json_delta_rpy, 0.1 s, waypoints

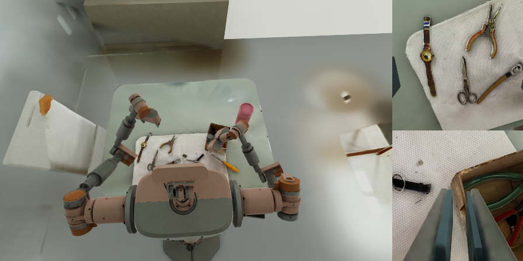R 415 -153 139, 30 30 -91, 81 -58 7, 8. L 489 180 282, 16 -6 -98, -37 -93 0, 78. Camera -151 -30 1334, 48 -3 -88, -6 -100 0

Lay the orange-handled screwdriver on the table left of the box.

{"right": {"position": {"x": -21.1, "y": -18.8, "z": -10.0}, "rotation": {"roll": -0.3, "pitch": 0.9, "yaw": -0.2}, "grip": 0.25}, "left": {"position": {"x": 0.1, "y": 0.3, "z": -0.2}, "rotation": {"roll": -0.4, "pitch": 0.1, "yaw": -0.1}}}
